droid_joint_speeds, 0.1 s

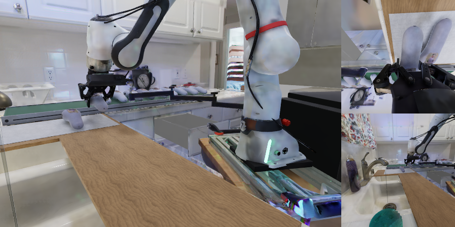R joints -16 15 -9 -125 -35 156 72, 571 -288 85, 19 -39 -90, 91 41 1, 61. Camera 400 591 237, -16 -96 -22, -99 17 0

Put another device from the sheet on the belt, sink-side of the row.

[-0.04, 0.00, 0.04, 0.00, 0.01, -0.01, -0.02, 0.77]
